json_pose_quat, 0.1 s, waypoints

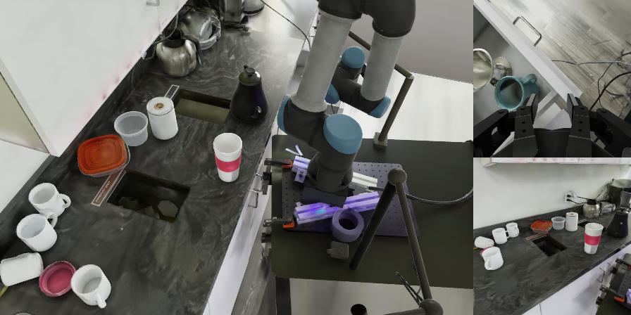R 17 -413 10, -1 -41 -91, -69 66 -29, 39. Camera 62 809 1018, 20 -60 -78, -95 -32 0
{"arm": {"position": [0.017, -0.413, 0.010], "rotation": [0.081, 0.364, -0.908, 0.192], "gripper": 0.039}}

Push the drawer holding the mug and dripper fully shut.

{"arm": {"position": [-0.010, -0.400, -0.006], "rotation": [0.019, 0.231, -0.955, 0.186], "gripper": 0.038}}
